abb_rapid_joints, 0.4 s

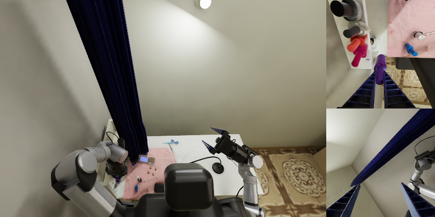R joints -12 -34 -25 -105 -141 65 -22, 383 -204 437, 44 81 38, -55 58 -60, 84. L joints 21 152 9 -124 128 47 61, 266 325 182, -7 12 -99, -7 -99 -12, 16. Camera -96 56 1184, 68 -2 -73, -5 -100 -1
T_ROB_R: MoveAbsJ [-12.2,-33.9,-24.5,-105.0,-140.7,65.1,-21.8], vmax, fine, tool0;
T_ROB_R: g_MoveTo 84.1;
T_ROB_L: MoveAbsJ [21.3,152.1,9.5,-123.5,127.9,46.7,61.5], vmax, fine, tool0;
T_ROB_L: g_MoveTo 16.2;

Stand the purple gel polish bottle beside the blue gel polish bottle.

T_ROB_R: g_MoveTo 84.9;
T_ROB_L: MoveAbsJ [36.4,162.0,16.4,-126.2,116.4,31.8,74.6], vmax, fine, tool0;
T_ROB_L: g_MoveTo 1.5;
